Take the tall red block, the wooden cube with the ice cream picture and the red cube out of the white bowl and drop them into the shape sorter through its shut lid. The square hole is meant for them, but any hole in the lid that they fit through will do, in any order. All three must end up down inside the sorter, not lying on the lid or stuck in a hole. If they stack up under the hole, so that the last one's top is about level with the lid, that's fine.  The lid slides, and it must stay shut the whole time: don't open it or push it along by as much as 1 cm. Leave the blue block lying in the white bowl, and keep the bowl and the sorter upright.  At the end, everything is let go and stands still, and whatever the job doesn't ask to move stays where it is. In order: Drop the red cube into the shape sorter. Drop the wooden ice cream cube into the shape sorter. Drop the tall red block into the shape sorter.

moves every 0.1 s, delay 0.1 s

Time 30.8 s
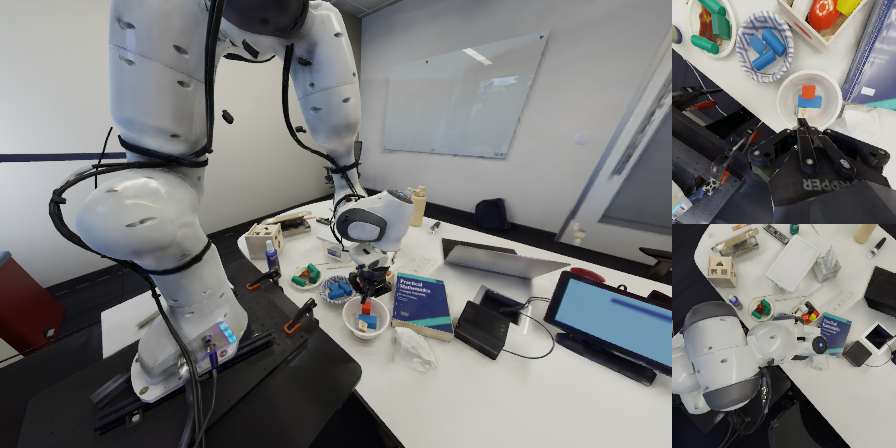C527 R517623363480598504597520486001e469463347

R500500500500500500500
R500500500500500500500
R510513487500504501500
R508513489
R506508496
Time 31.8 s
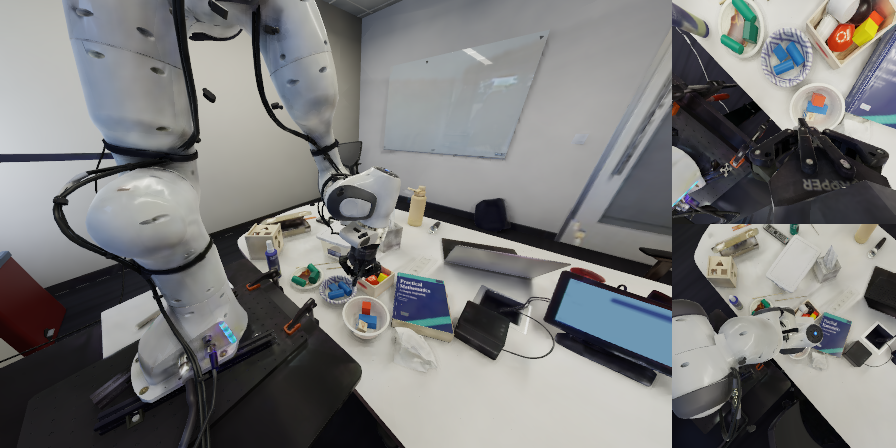C527 R511615369480598502598520497000e459457345

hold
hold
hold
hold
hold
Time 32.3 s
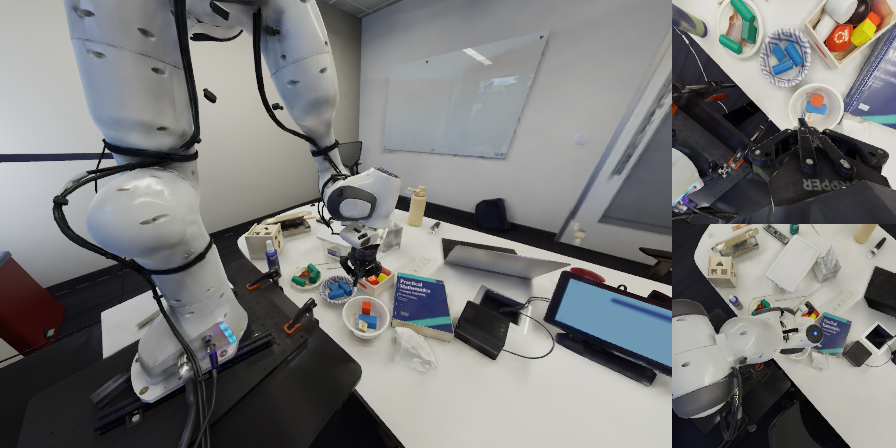C527 R512615369481598502598519497000e459457345

hold
R507501495497501504538
R516501489494503507538
R532509480488506515536
R545516472483508521527
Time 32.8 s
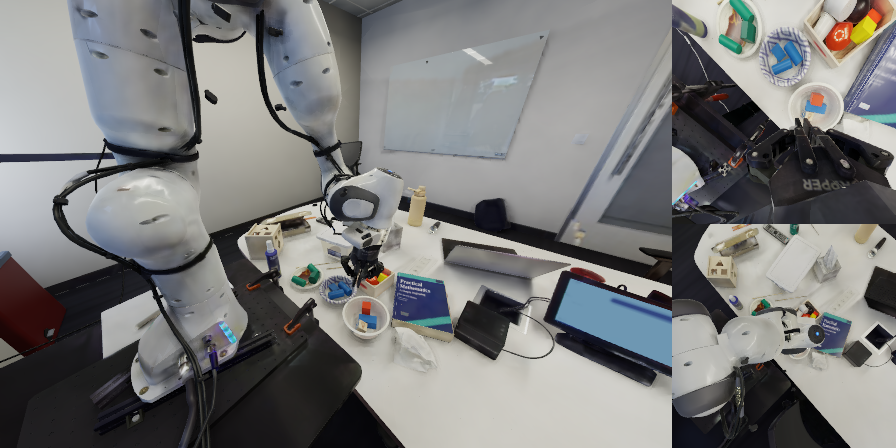C527 R513615368478598501597522495015e462459346

R546533473481508524519
R543549475480508525510
R529557481484505519500
R519558486488503512500
R511545490491501507500
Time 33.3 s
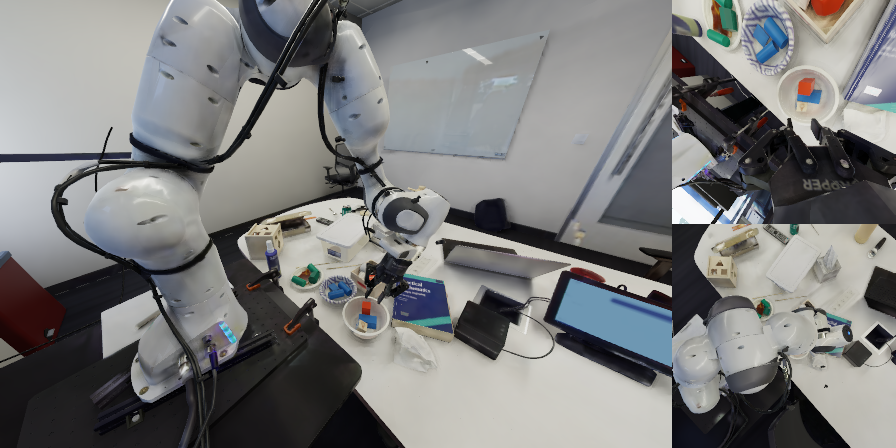C527 R526627361456589490589542482038e480474354

R506530494494501504500
R505514496496501502500
R504505497497501501500
R502501498497501501500
R501500498497501501500
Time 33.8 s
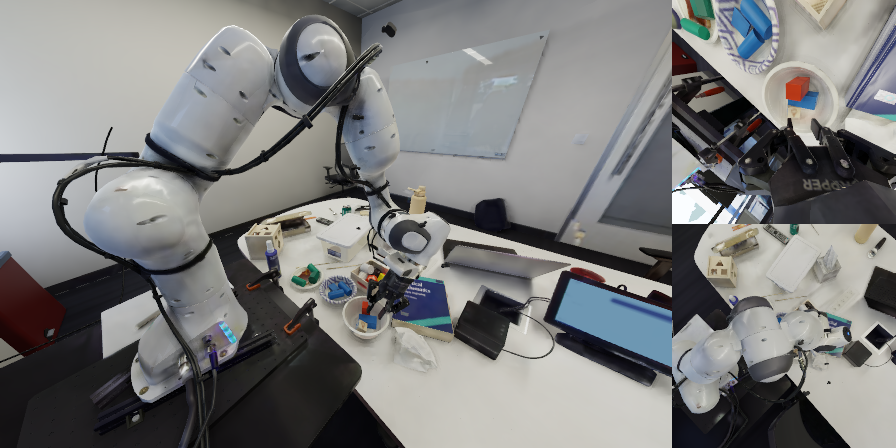C527 R526639360452587486587545480038e488485358

R501500497497501501500
R501501498497501500500
R501501498
R501500498
R501500498
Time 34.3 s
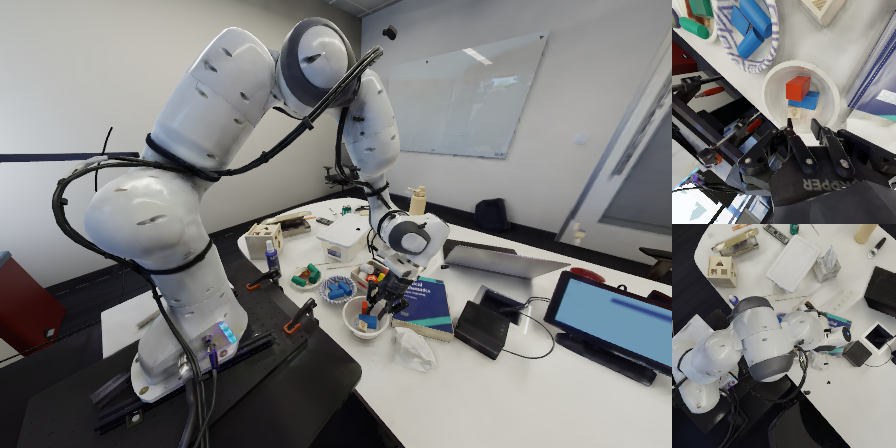C527 R526639359452586486587545480038e488486358

R501500498
R502500498
R502500498
R502499498
R502499499
R502499499
R502499498
R501499498
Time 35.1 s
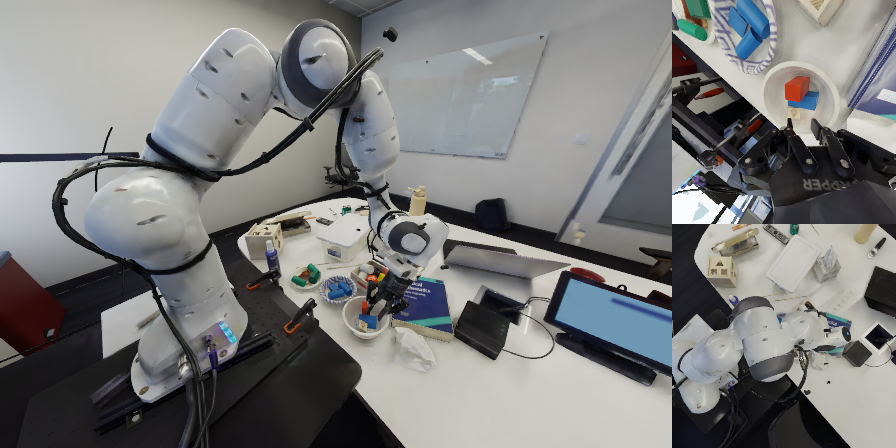C527 R526640360452586485587545478038e488486358

R501499498
hold
hold
hold
hold
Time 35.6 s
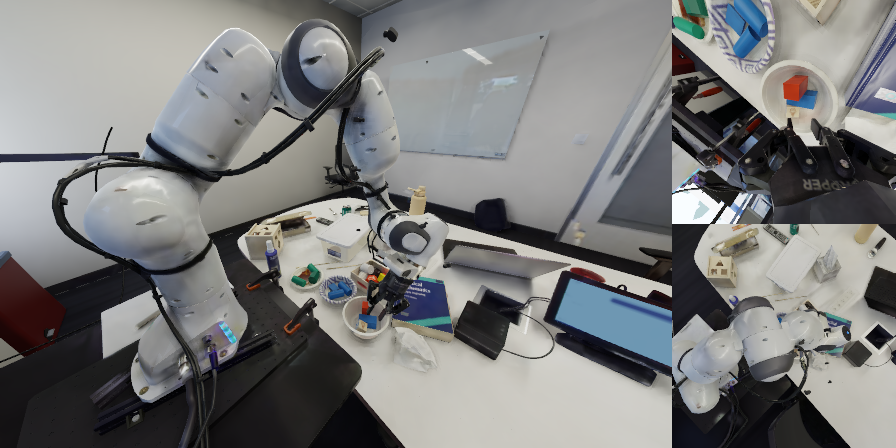C527 R527640359452586484587544478038e488486358

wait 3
R496501500
R494502500
R491503499
R491503499
R490504499
R490504499
